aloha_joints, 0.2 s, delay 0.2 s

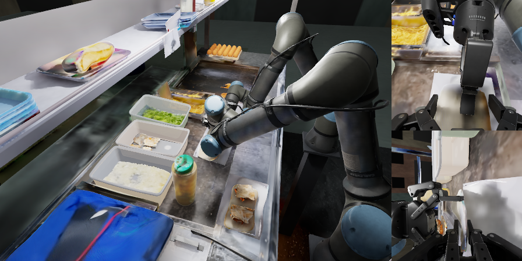R joints -87 -127 -126 2 160 17, 492 -164 47, 9 94 -34, 2 -34 -94, 17. L joints -109 -118 -108 -27 57 63, 498 -169 48, 3 -61 -79, -100 -3 -1, 88. Camera 321 747 740, 25 -76 -60, -95 -31 0
[-1.906, -2.060, -1.893, -0.478, 0.992, 1.108, 1.00, -1.518, -2.224, -2.193, 0.027, 2.791, 0.300, 0.20]

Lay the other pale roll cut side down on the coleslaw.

[-1.869, -1.967, -1.905, -0.607, 1.020, 1.169, 1.00, -1.478, -2.079, -2.212, -0.099, 2.660, 0.327, 0.19]
